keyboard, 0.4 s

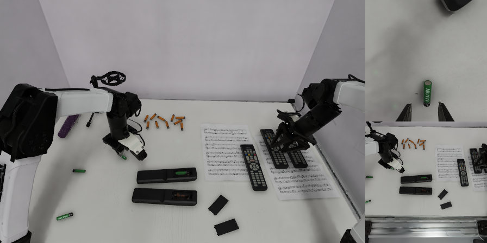R 322 535 502, -50 87 1, -87 -50 1, 44. L -208 628 562, -6 99 8, -58 3 -82, 32. Camera 670, 1 65 76, 100 -2 0

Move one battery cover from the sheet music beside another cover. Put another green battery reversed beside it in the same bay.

-
